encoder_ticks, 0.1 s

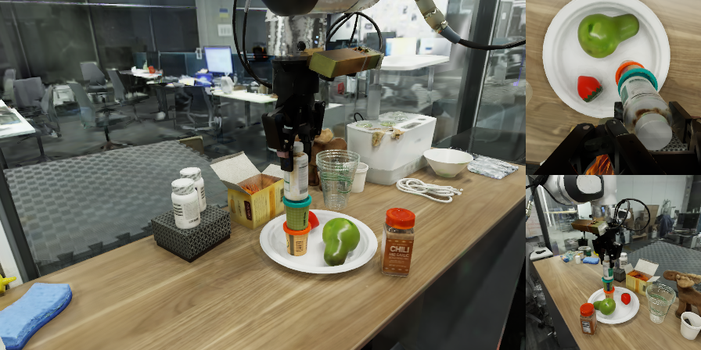R joints 32 20 -35 -109 12 125 -11, 618 -6 182, 0 -1 -100, -2 100 -1, 43. Camera 289 432 376, 63 -68 -37, -74 -67 -4
2408,2279,1652,811,2189,3471,1927,43

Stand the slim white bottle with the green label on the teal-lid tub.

2407,2268,1654,804,2190,3471,1921,3
